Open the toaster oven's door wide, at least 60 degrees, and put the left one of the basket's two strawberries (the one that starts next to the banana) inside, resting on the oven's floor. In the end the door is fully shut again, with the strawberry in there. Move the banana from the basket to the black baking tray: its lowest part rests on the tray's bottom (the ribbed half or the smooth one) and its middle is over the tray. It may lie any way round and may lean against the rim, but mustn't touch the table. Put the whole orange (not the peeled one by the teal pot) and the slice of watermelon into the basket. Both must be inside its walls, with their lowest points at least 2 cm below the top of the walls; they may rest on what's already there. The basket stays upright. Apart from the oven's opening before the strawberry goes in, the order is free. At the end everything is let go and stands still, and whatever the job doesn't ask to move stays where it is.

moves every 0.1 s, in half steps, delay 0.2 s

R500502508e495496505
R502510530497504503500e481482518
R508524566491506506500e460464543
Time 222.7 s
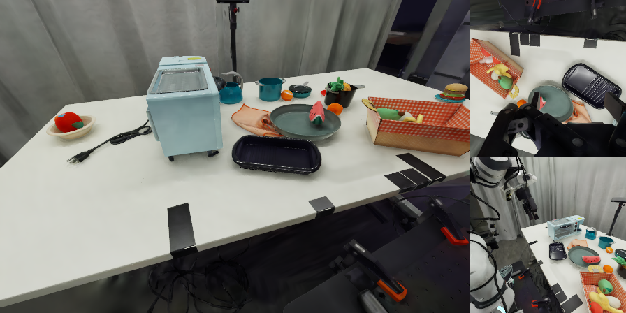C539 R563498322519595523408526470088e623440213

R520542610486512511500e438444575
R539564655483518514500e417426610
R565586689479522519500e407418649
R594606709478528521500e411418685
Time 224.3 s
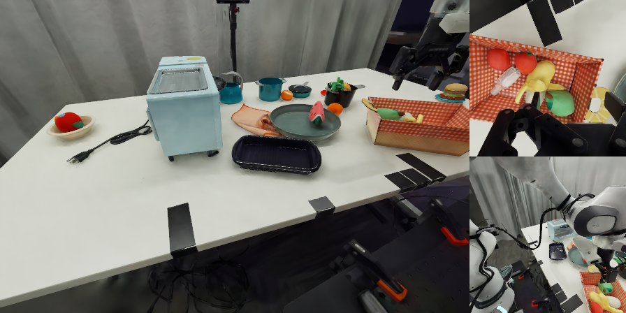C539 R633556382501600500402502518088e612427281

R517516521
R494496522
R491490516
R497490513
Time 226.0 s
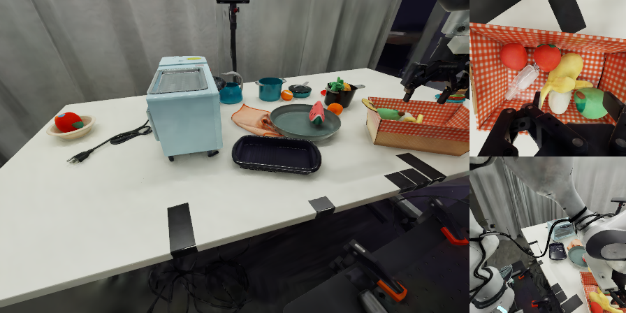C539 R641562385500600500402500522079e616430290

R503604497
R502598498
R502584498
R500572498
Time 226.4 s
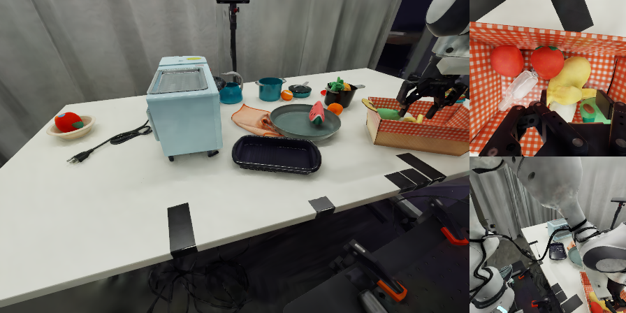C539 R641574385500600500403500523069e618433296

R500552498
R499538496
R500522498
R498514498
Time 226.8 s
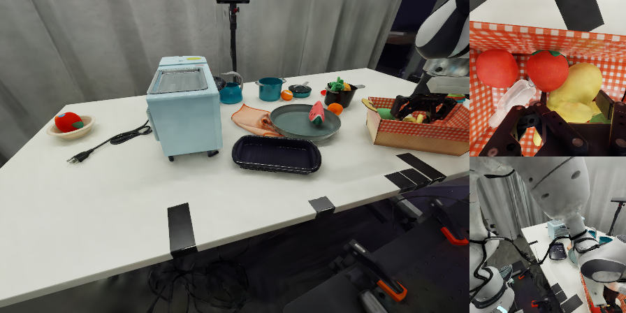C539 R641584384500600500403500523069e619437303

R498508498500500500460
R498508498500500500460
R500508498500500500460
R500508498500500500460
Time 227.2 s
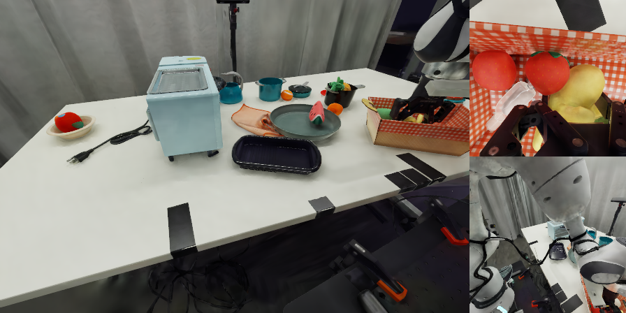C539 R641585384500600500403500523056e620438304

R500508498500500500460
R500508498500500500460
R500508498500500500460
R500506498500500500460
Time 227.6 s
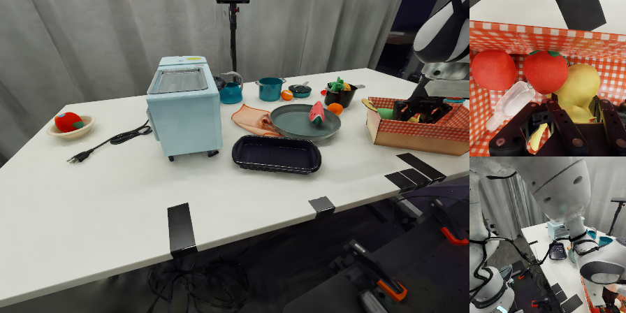C539 R641585384500600500403500523043e620438304

R500504498
R500504498
R500502498
R500502498
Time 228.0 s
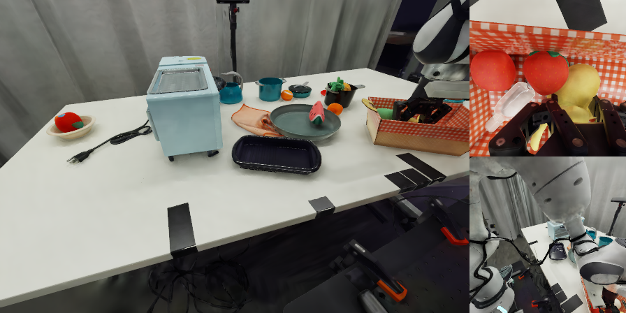C539 R641585384500600501403500523043e620437303

R500474498
R500444498
R500416498
R499390494
R498372492
R498366492
R496366489
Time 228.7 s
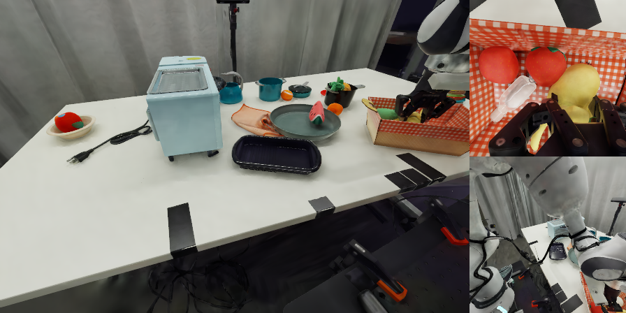C539 R641579385500600501403499523043e619435300

R496370489
R481378486496494499490
R468384482496490499490
R444404477498484498490
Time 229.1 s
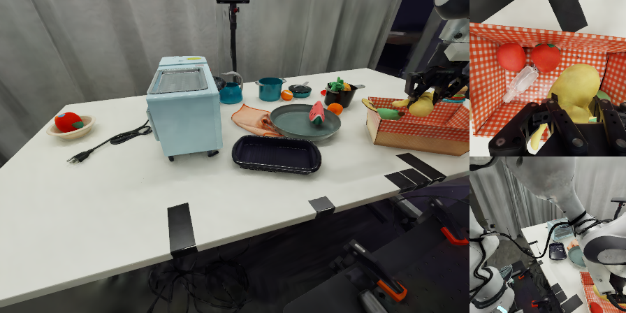C539 R641561385499600501403499522043e616430289

R427420473498480498490
R413442466498476498490
R405460459498474498490
R405472457498474498490
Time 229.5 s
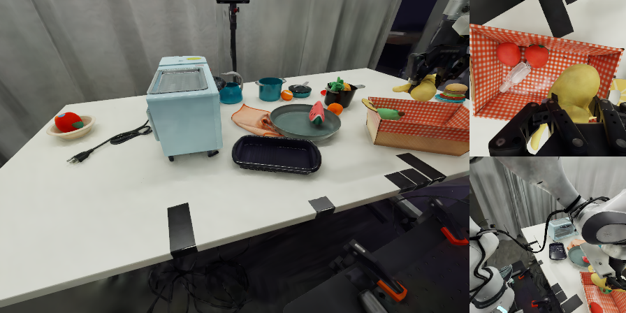C539 R632551384499600501401499513043e612427281

R405476457498474498490
R407476459498474498490
R408474460500472498490
R408474460500472498490
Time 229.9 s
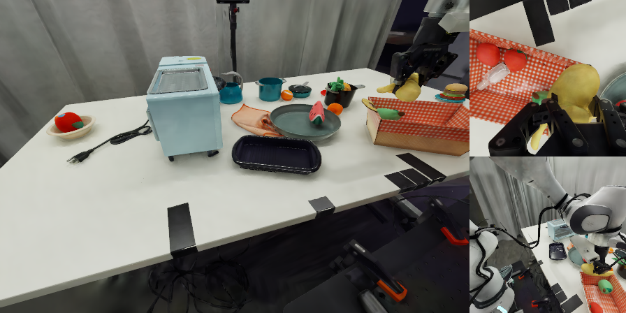C539 R619551380499600500400499501043e610426277

R408474460500472498490
R408474460500472498490
R408476462500474500490
R408476462500474500490
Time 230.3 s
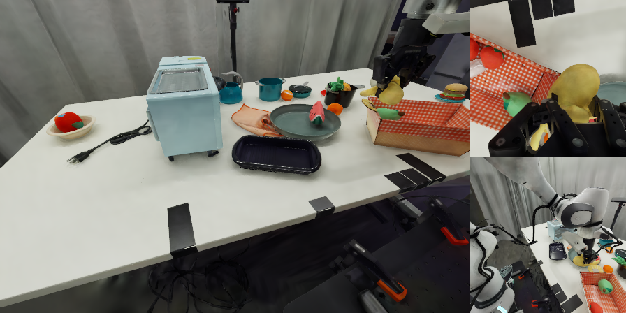C539 R604551376500600500401500486043e607425273

R410476464500472500490
R410476464502472498490
R411476466502472498490
R409476466502472498490
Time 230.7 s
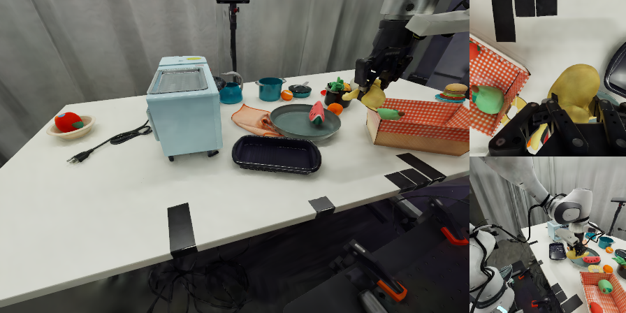C539 R588551372499600500404499470043e604425270

R409476466502474500490
R409478468500474500490
R411478468500474500490
R412480470502472498490
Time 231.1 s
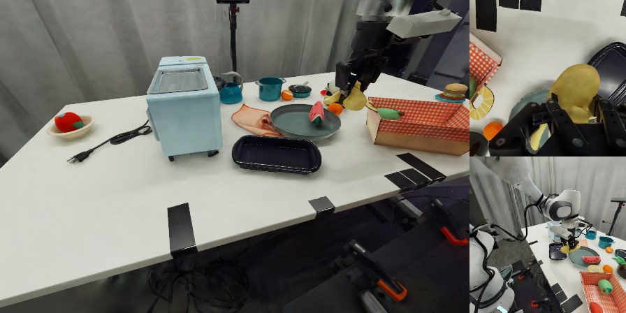C539 R576551368499600500409499459043e603425269

R410482472502472498490
R411492476502474500490
R412502480502474500490
R417522487502476500490
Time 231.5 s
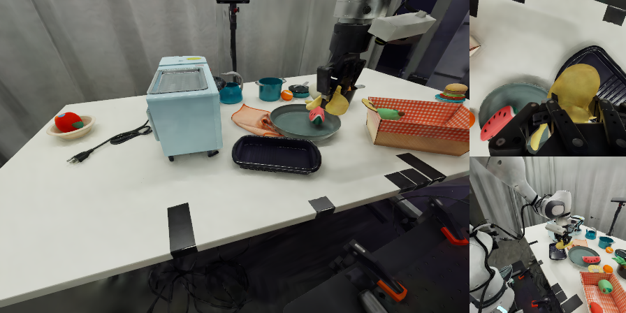C539 R560551363500600500417500445043e601425269

R423540492500478500490
R438554499500484500490
R456556505502488498490
R470552511502490498490
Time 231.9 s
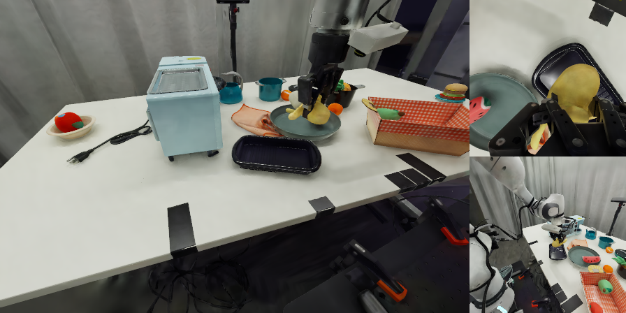C539 R549556358498600499423498436043e599426272

R480532512503494495490
R484522514503498495490
R489516515503500495490
R489512515505500495490
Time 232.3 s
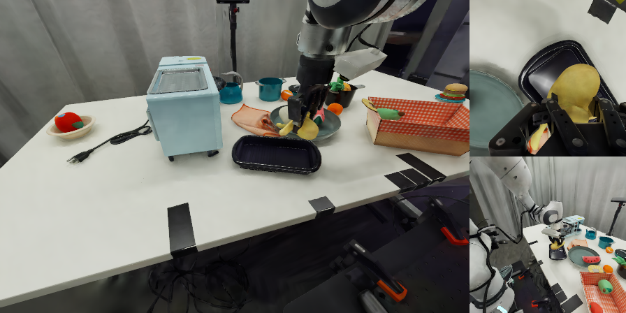C539 R546564358498600498426497433043e597427279

R491512514505500495490
R491510514505502495490
R493508514505502497490
R493508514505502497490
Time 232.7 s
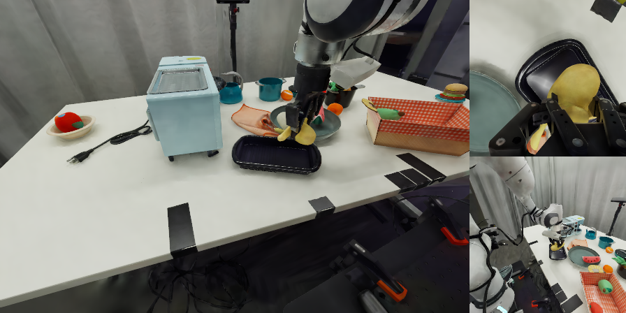C539 R545568358498600498427497432043e597428282

R492508512505502495490
R494502511503502495490
R496498511503502495490
R497492513505502495490
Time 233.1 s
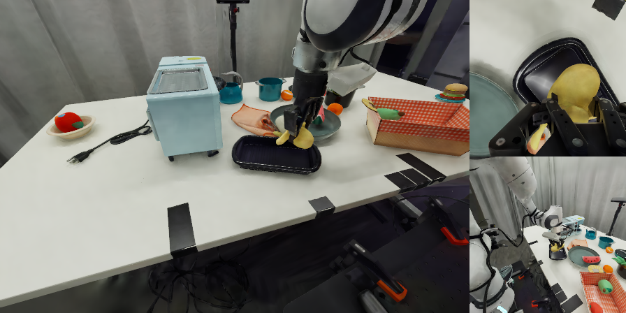C539 R545571358498600498427497432043e596429285

R495488515505502497490
R497486515505502497490
R497488515505502495490
R499488513503502495490
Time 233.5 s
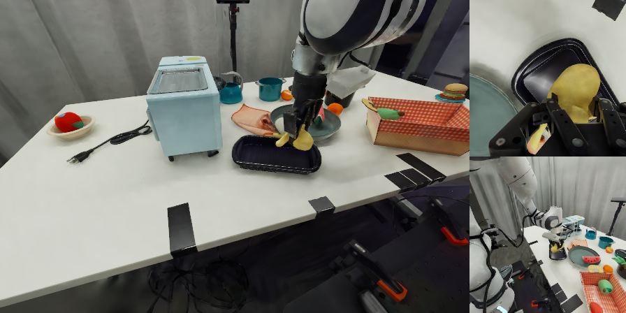C539 R545572358498600498427497432043e596429286

R499492506
R502494502
R504498499
R505498497
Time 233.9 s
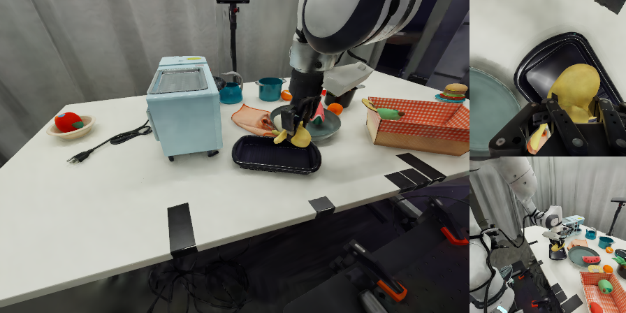C539 R544570360499600501426500432043e596429286

R503498497
R503500497
hold
hold
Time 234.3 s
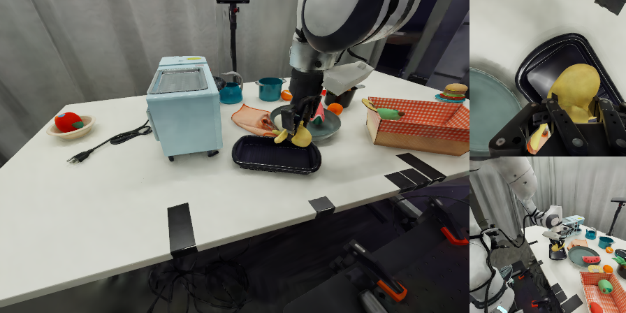C539 R544570360500600500426500433043e596429286

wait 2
R497524503
R495550507502502500490
R495570507
R490582508
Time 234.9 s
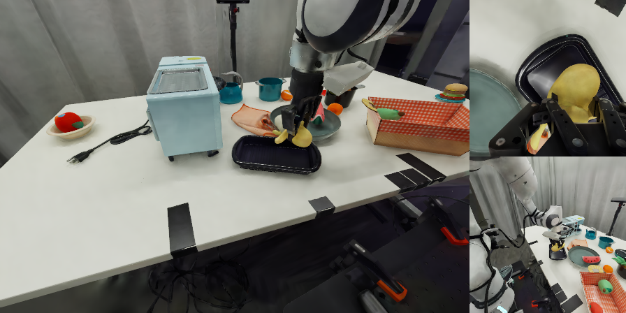C539 R545571359501600499426500432043e596430287

R489580506501504506490
R487572507501502506490
R489552506501502506490
R489536506
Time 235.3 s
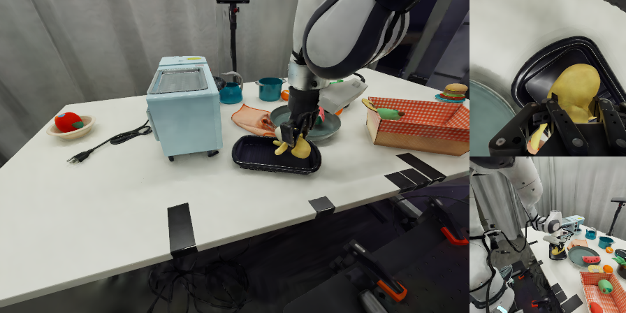C539 R546582359502600499426501433043e594433294

R487520507503502505524
R488510509503502505524
R490506508503500503524
R489504506503500503517
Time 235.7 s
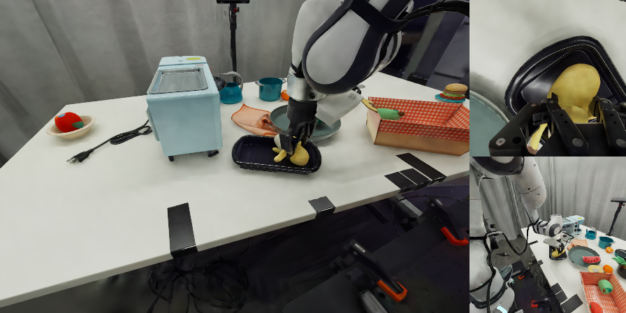C539 R545586359502600498425500433046e594435298

R491506506503500503508
R493506504
R493506504
R497506503
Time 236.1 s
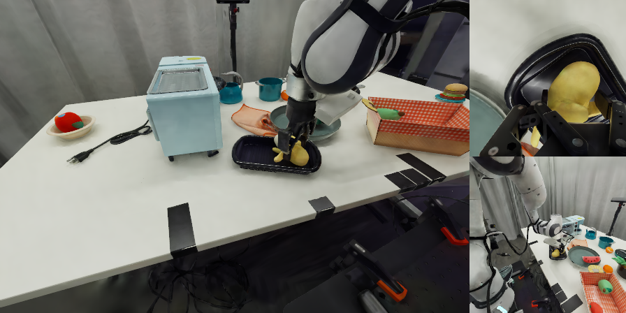C539 R545586360501600499425500433067e593435298

R498504500
hold
hold
hold
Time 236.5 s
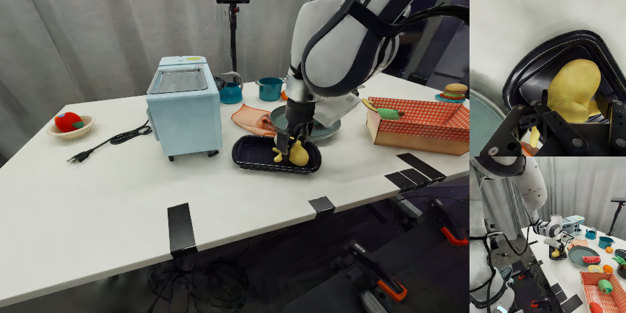C539 R544587360500600500425500433067e593436299

R500470500
R502442500
R502416498
R505396493
R508386488
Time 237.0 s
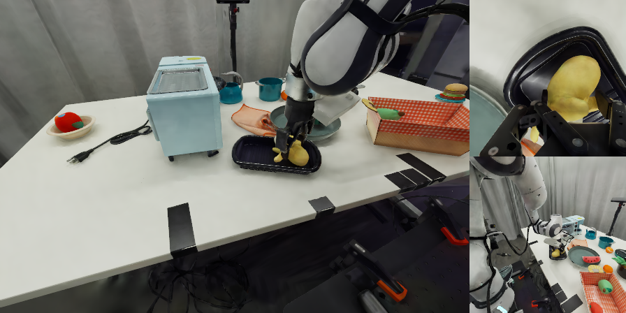C539 R543585361500600501425500434067e594435297

R512386487
R508390490494500501500
R503394495493502506500
R491402508490504510479
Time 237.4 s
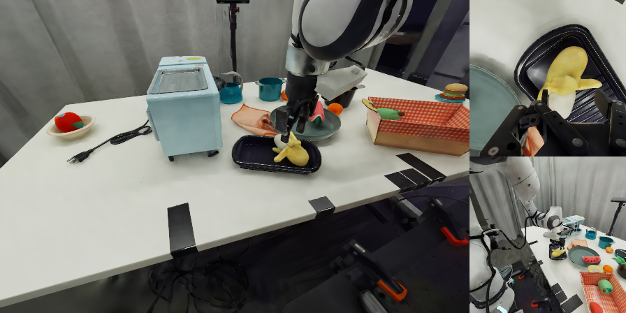C539 R543569362500600502424501435067e596430287

R481410518487508515479
R468426531482510522482
R458440542481514527493
R449452550478514531500
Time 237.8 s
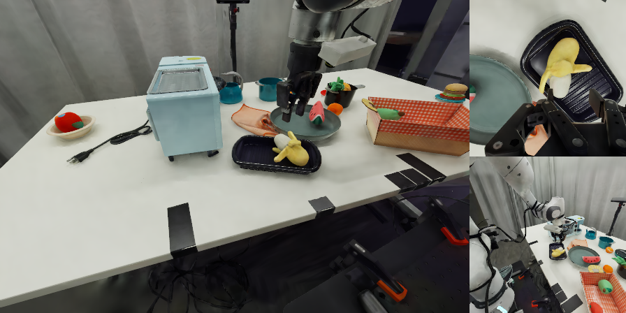C539 R541557365495600501421497438049e597428281

R442462555477516534500
R437470560477516536500
R434472563477516538500
R432472564477516538500
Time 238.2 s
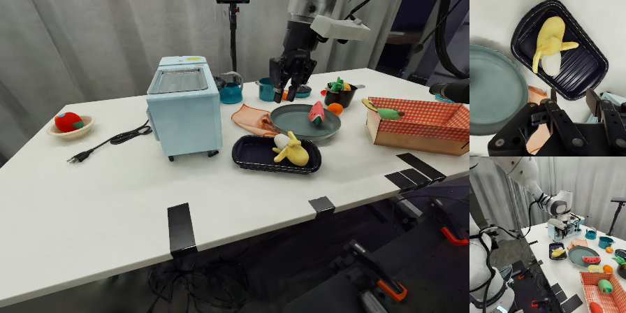C539 R534549373482598496417483447045e597429284

R432468564476516540500
R430466564476516540500
R430462566478514540500
R428462567478514541500
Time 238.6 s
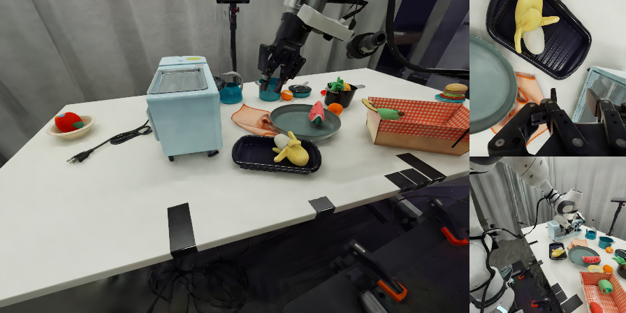C539 R526546383466594491415466459045e597432293

R426460565480514541500
R429460560480514541500
R434460553483512536500
R442462545485508534500
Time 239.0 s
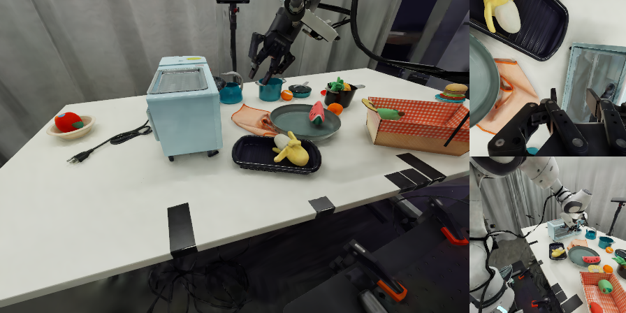C539 R519542393451587489418450472045e597436301

R455468528487504525500
R461470521489504523500
R465470518491504522500
R466468513490504521500
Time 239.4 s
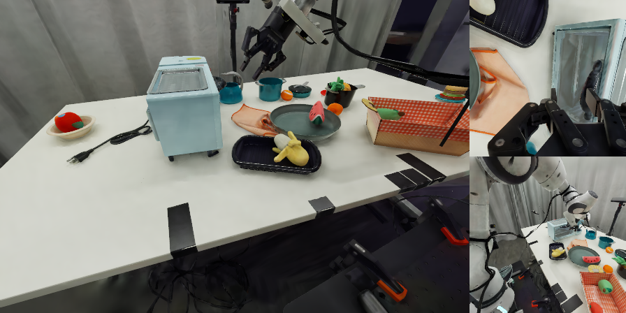C539 R512540401441580488423440479045e598441308

R470468513490502521500
R472470510490502519500
R472470510490502519500
R473470510490502519500
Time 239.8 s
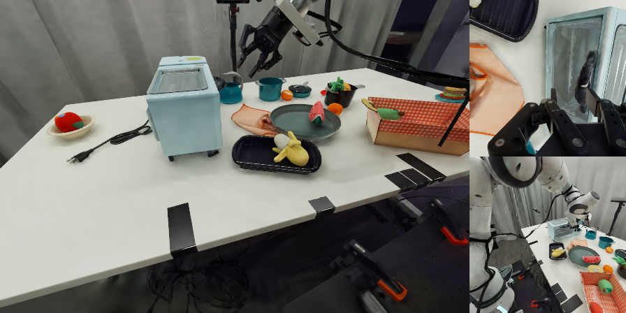C539 R510539403438577489425437482045e598442310

R473470508492502518500
R478472505493500516500
R482474500493500514500
R485476497493498514500
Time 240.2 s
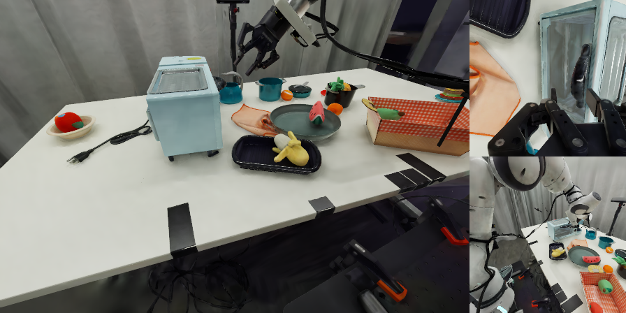C539 R508538406435575489427434485045e598444312

R487476495495498513500
R486476493494498511500
R488476492494498511500
R491480494496498509500
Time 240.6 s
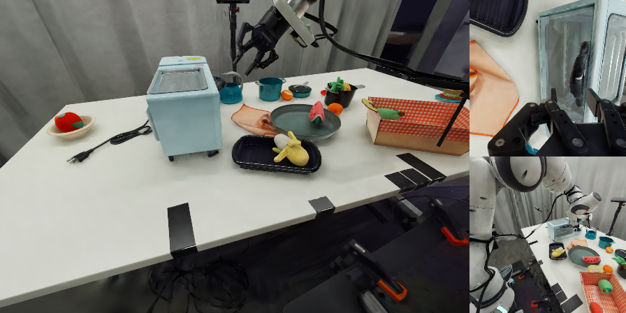C539 R507537406434574489427433486045e598444312

R495486497497498507500
R498494498
hold
hold
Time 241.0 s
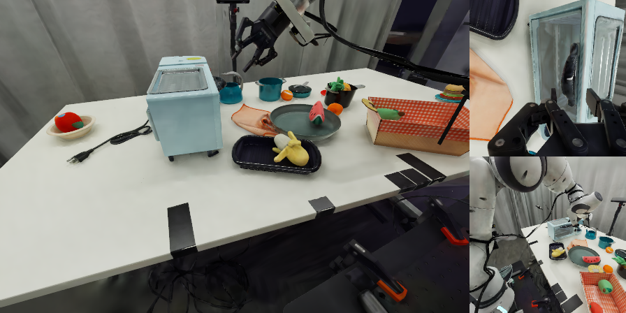C539 R506534405431571487430429488045e599444313

hold
hold
hold
hold
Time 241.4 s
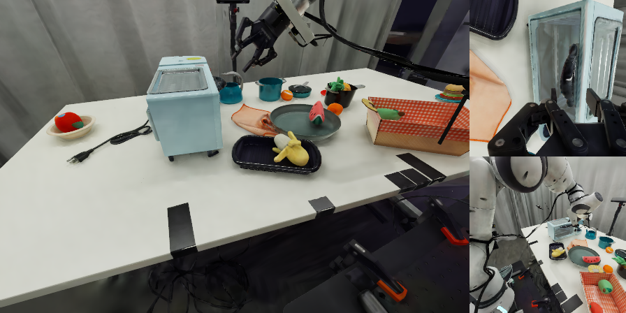C539 R506535405430571486431429487045e599445313

hold
R484518499
R465536501502498500500
R451548500
R444556504
R448552507
R457544507
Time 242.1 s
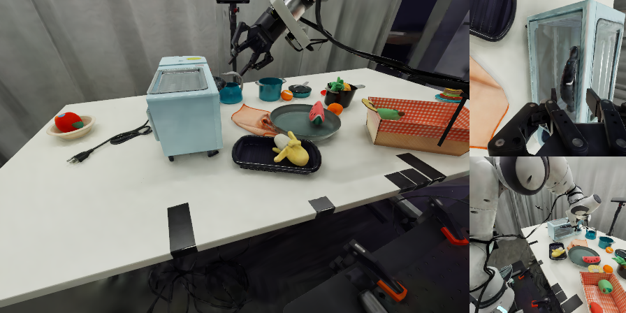C539 R502538404430570484431428486045e598446315

R465538508
R469534509
R477524509
R486516509
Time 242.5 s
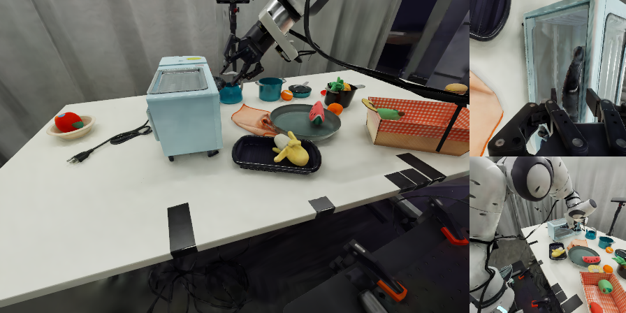C539 R496544403430569484432428487045e595450318

R492510510503502497460
R496506509503502497460
R496506509503502497460
R495508507503502495468
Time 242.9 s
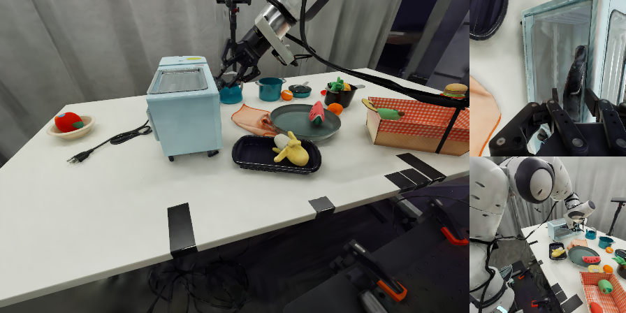C539 R494546403430569484432428487032e594451319

R495508507503500495475
R495508507503500495475
R495508507503500495475
R495508507
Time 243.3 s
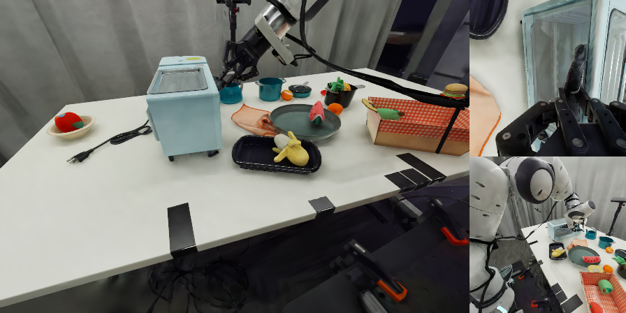C539 R494546403430569484432428487024e594451319

R495508507
R495508507
R495508507
R506510509502502502490
R517512511503502505490
R528516515502502510490
R538518516501502514490
R553526519498500521490
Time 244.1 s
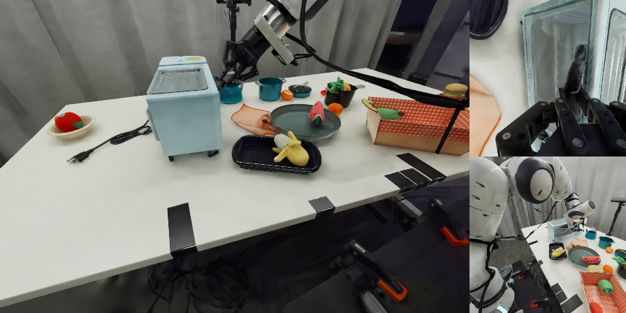C539 R494546403430569484432428487024e595452319

R564532521497500525490
R573538523498502527490
R576544522499502525490
R577550524499502525490
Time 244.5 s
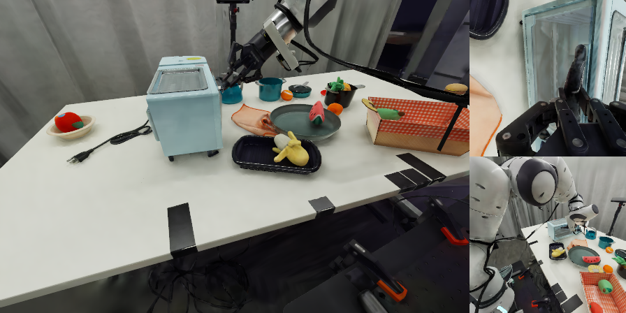C539 R498547404424562482439422488024e598453321

R572552521501502522490
R559540518501502516540
R544526513503502512540
R513506505505502505540
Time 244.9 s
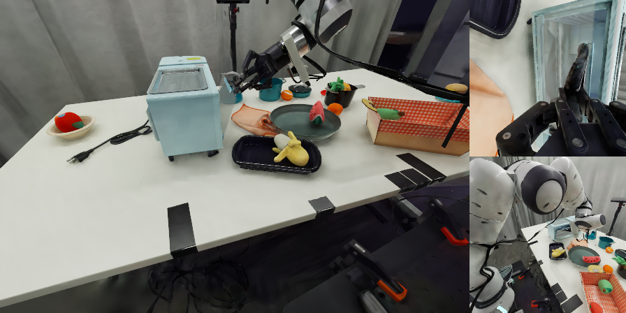C539 R507552407417553481448415491023e604457325

R485486497504502499540
R468472493503502497540
R459468488503500493536
R473492487501500485526
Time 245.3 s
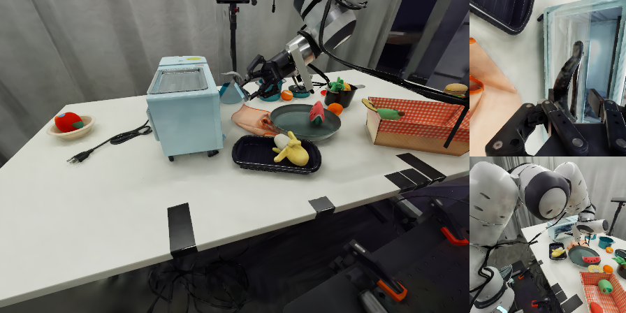C539 R510556408416552482449415489057e606459327

R489518488500498480517
R510540490498496474507
R525554493498496472500
R532560497498496470500
